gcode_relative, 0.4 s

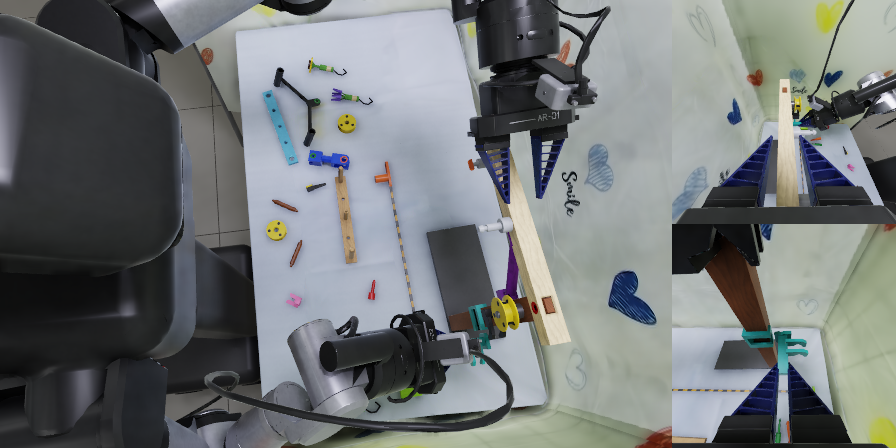R 455 -196 216, 81 4 -58, 4 -100 -1, 14. L 510 -15 462, 4 -89 -44, -100 -5 0, 40. Camera 254 -169 970, 3 27 -96, 99 -12 0

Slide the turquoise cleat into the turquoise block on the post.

T1 G91 G1 X0.0 Y3.0 Z-1.1 A0.4 B0.2 C0.2 S0.0
T2 G91 G1 X0.0 Y0.0 Z0.0 A0.0 B0.0 C0.0 S41.0
